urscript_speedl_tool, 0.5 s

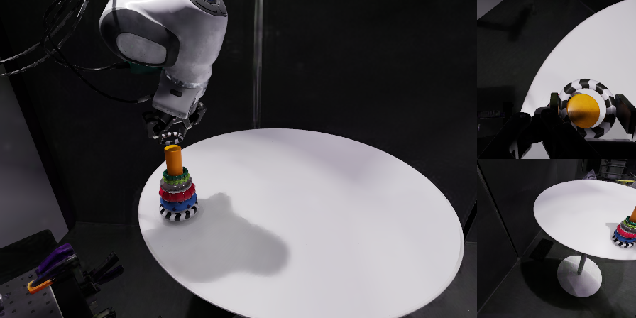R -167 268 609, -35 82 45, 79 0 62, 61. Camera 491, 0 48 88, 100 1 0

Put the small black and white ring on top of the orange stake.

speedl(in_tool([-0.011, 0.000, 0.015, 0.00, 0.00, 0.00]), a=5)
rq_move(122)
